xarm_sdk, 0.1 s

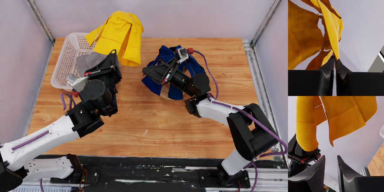R 318 12 317, 43 84 34, 41 15 -90, 21. L 301 122 419, 98 20 6, -9 15 99, 2. Camera -161 -6 962, 50 3 -87, 3 -100 -2
right.set_servo_cartesian([318.3, 12.3, 317.0, -69.5, -16.1, -33.0])
right.set_gripper_position(204)
left.set_servo_cartesian([301.5, 121.7, 419.2, 86.6, 9.2, 101.2])
left.set_gripper_position(21)

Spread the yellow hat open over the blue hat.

right.set_servo_cartesian([330.0, 27.3, 325.5, -70.1, -16.0, -32.8])
right.set_gripper_position(262)
left.set_servo_cartesian([301.6, 121.5, 419.1, 86.6, 9.2, 101.2])
left.set_gripper_position(0)
